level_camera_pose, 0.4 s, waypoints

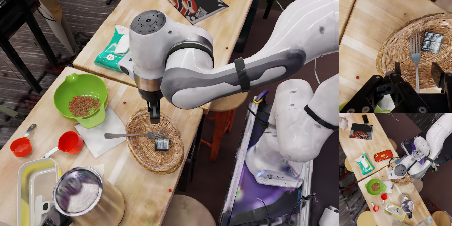R -50 694 420, -1 100 1, 12 1 -99, 51. Camera 848, 0 86 52, 100 1 0
R488674355499600501512501401051

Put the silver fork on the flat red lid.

R484671348500600500516500401050
